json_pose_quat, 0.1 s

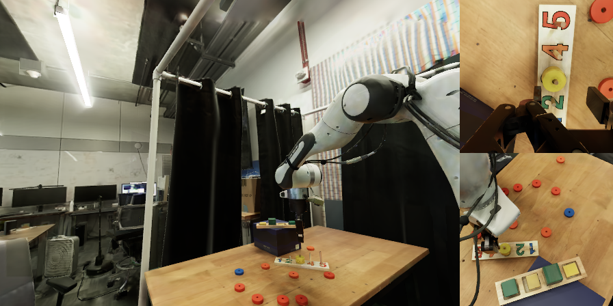R 587 -115 111, 0 0 -100, -69 72 0, 49. Camera -62 505 381, 90 -42 14, -41 -91 -5
{"arm": {"position": [0.587, -0.115, 0.111], "rotation": [0.001, -0.373, 0.928, 0.000], "gripper": 0.049}}

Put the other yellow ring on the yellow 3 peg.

{"done": true}
